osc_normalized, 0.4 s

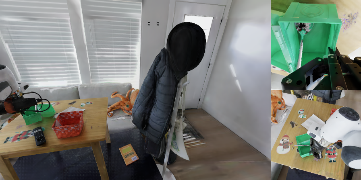R 559 276 69, 30 30 -91, -74 67 -2, 3. Camera 15 -434 478, 92 2 -39, 3 -100 1

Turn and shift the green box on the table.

[-0.011, 0.009, -0.048, -0.008, -0.004, 0.005, 0.99]
